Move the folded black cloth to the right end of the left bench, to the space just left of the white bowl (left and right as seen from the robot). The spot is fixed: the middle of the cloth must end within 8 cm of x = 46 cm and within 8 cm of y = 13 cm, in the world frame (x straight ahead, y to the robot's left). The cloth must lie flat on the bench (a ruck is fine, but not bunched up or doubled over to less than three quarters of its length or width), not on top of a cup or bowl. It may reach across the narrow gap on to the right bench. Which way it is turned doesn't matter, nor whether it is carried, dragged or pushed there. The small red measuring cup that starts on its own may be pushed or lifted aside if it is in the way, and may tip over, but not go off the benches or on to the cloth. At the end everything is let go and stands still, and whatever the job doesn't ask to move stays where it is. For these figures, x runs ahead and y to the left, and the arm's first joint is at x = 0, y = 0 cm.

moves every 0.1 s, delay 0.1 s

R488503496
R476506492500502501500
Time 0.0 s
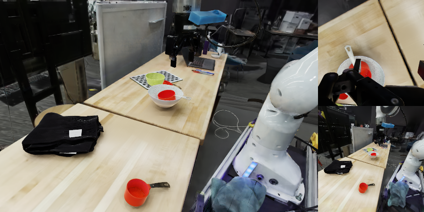C531 R526555413509600498425506434088e616466346

R462509487500503501500
R453511483500504501500
R448511482499505501500
R447512482499505501500
R446512483499505501500
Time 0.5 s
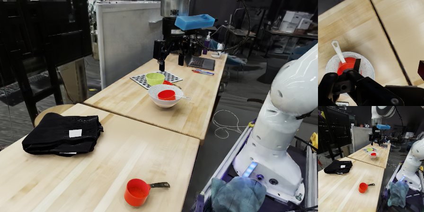C531 R514559408508600500424506436088e611464350

R447512483499505501500
R447512483498505501500
R446513482498505502500
R447513483498505502500
R447514482498506501500
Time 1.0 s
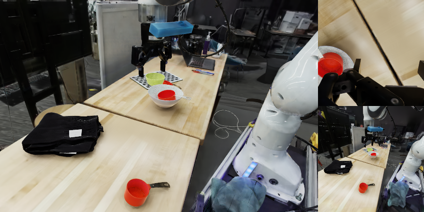C531 R498564403507600500421506439088e599462356

R447515482498506501500
R447515482498506501500
R447516483499505501500
R448517485499505501500
R449517486500505501500
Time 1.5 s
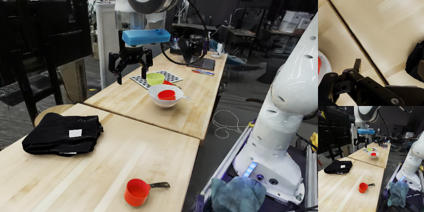C531 R481569396504600498418503443088e586462363

R450519487501504500500
R450520488501504500500
R450520488501504500500
R450522488501505501500
R450523488501505501500
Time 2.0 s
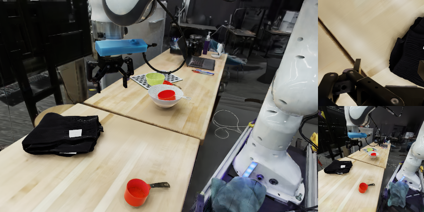C531 R465576390503600498415502447088e572466370

R450524488501505501500
R451525488501504500500
R452527488502504500500
R452528488502505501500
R454531489501505501500
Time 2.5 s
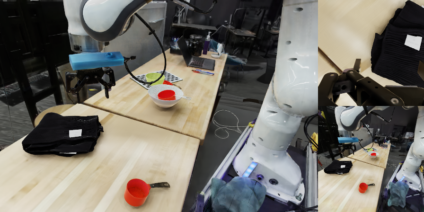C531 R449585385502600498413501450088e558472376

R456533490501505501500
R459533493501505501500
R468525496502504500500
R473523498502503500500
R478520499502503501500
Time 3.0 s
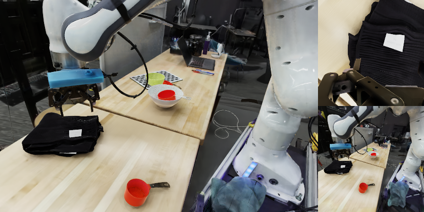C531 R437596381501600498411500454088e546481379

R481518500502503501500
R484516500502503501500
R486514501503502500500
R488511501503502500500
R489509501503502501500
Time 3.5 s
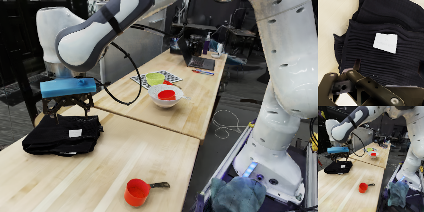C531 R432603379501600498410500456088e541486380

R489509501
R490509501
R491508502
R492506502
R494503503
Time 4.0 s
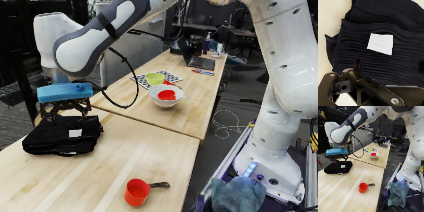C531 R430606379500600498410499457088e539488380

R495502503
R496500503
R496500503
R497500502
R498501501
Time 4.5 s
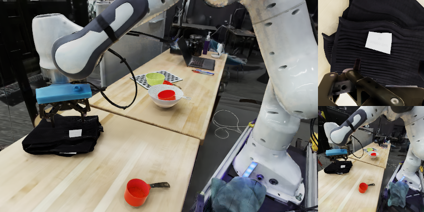C531 R429606379500600499410499457088e538489380

hold
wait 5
R500502500
R501505500
R500507500
R500509500
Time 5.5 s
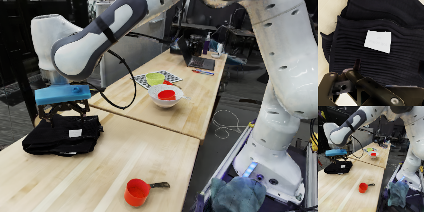C531 R429607379500600500409500458088e537489379

R500510500
R500509500
R500509500
R500509499
R500508499
